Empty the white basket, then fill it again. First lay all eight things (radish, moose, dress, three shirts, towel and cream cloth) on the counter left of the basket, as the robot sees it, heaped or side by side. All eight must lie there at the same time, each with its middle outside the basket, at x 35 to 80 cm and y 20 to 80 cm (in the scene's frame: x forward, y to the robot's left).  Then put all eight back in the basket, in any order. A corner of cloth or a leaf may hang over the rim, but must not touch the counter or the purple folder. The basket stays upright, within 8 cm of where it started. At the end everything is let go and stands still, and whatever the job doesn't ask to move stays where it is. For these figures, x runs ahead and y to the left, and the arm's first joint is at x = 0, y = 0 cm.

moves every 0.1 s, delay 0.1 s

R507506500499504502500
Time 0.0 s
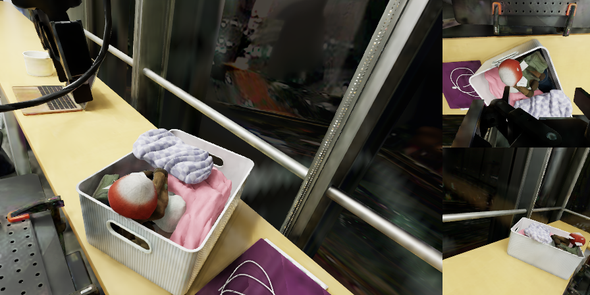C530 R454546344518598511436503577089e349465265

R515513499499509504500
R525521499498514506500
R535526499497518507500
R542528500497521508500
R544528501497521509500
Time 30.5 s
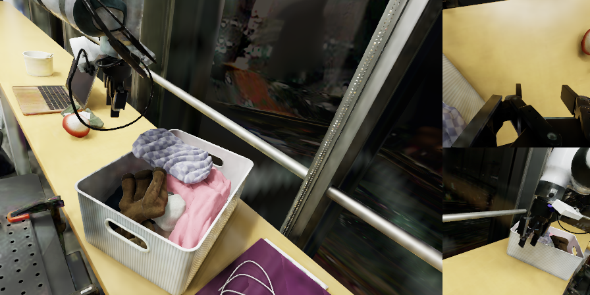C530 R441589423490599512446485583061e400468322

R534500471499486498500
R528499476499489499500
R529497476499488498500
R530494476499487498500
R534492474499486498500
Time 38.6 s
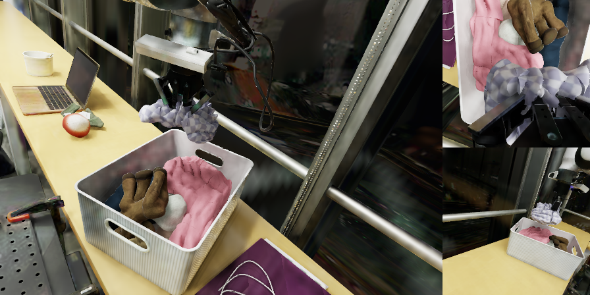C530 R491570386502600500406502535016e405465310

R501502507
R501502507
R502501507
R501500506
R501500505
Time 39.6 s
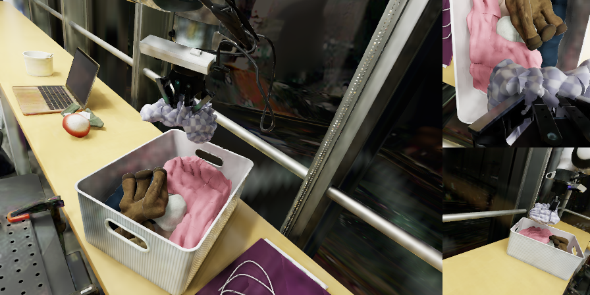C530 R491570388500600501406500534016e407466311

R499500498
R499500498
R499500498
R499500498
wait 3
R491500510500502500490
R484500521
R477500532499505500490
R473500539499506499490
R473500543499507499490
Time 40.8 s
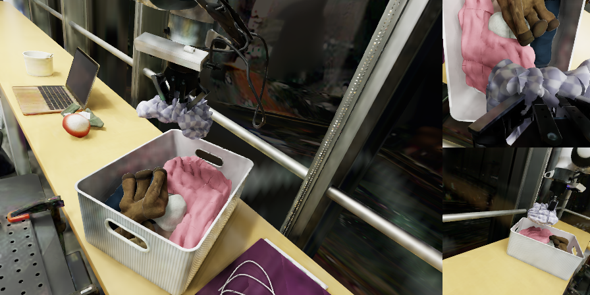C530 R485570395499600501407499536016e406466313

R483501535499506499490
R486501534499506499490
R487502535498507499490
R484502540498507499490
R487502535498506499490
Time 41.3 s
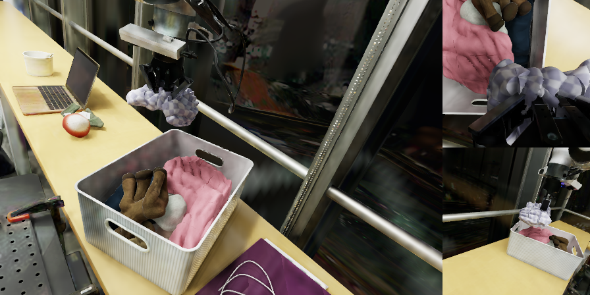C530 R476569407498600502409498541016e405467316

R486502537498506498490
R486502538498506498490
R484502541498507498490
R488503535497506498490
R488503536497506497490
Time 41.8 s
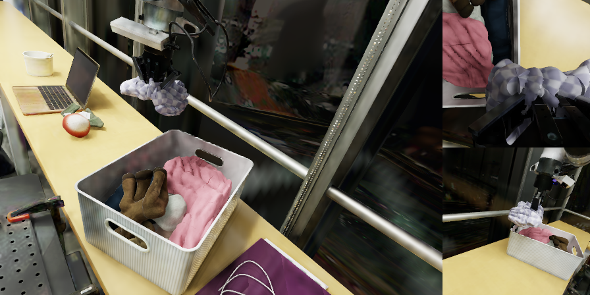C530 R466569421497600503411496545016e405470322

R488503538497506497490
R485503542497507497490
R489503536497506497490
R488504537498506497490
R487504539498506497490
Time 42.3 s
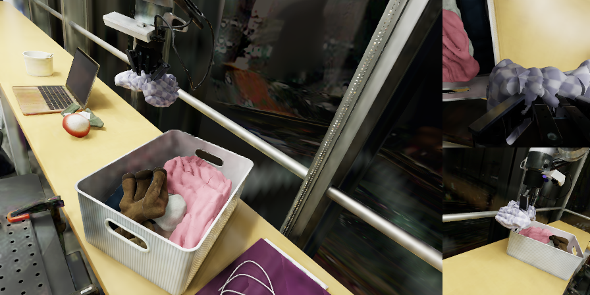C530 R458569433497600502413496550016e406474329

R485503542498507496490
R489503536497506496490
R487504538497506496490
R486504540498506497490
R484504545498506497490
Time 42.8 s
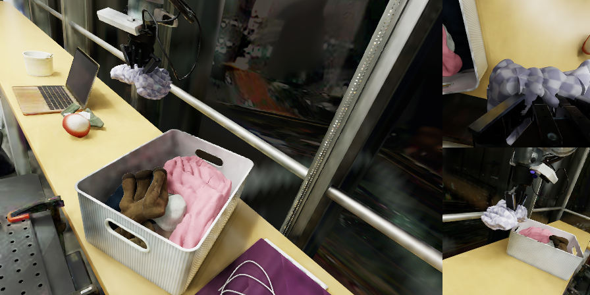C530 R450569445497600502416496554016e405479336

R489505538498506496490
R488505540498506496490
R486506541498506496490
R483505545498507496490
R487505539498506496490
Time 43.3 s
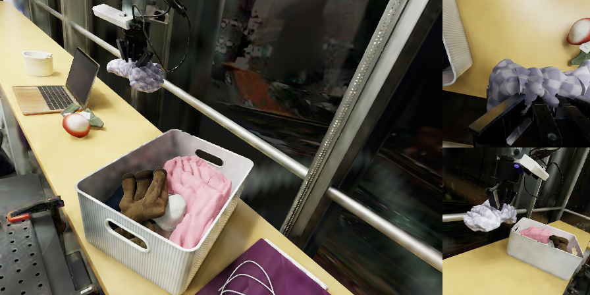C530 R442569457497600502419496558016e405487344

R486508541499507496490
R486511543501507495490
R484513546502508494490
R487512539502507494490
R487519537503507494490
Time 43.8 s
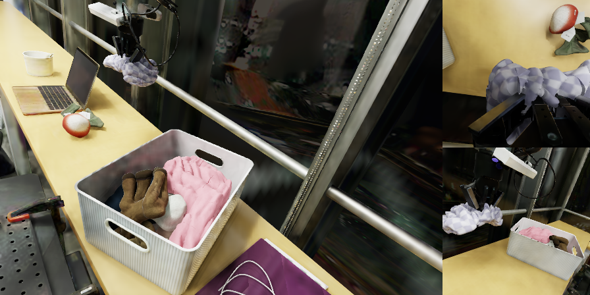C530 R434570471497600504422495563016e403497352

R487525537504507494490
R487530539506507494490
R491527534506506494490
R493534530505505494490
R495539526504504494490
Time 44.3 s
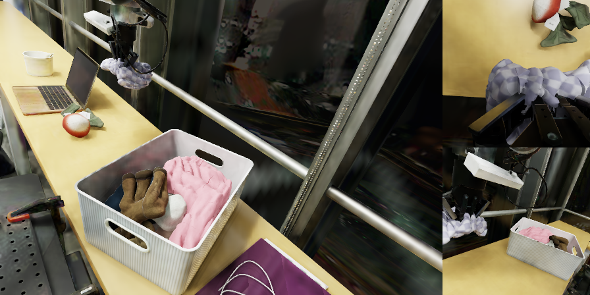C530 R428579480497600510426492566016e401505358

R495545524504503493490
R497539521503502493490
R499542516502502494490
R500544512501502494490
R502548511501502494490
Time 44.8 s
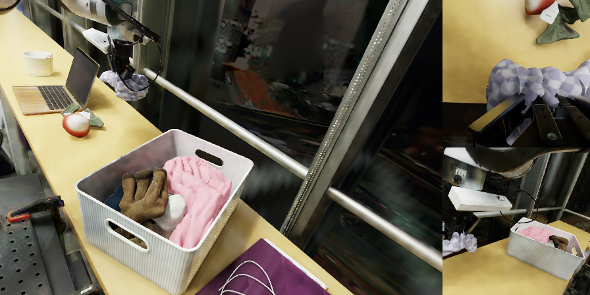C530 R426593485498599512426490567016e400511360

R503541510500502494490
R502543509500502494490
R502545509501501494490
R502549509501501493490
R502542509501501493490
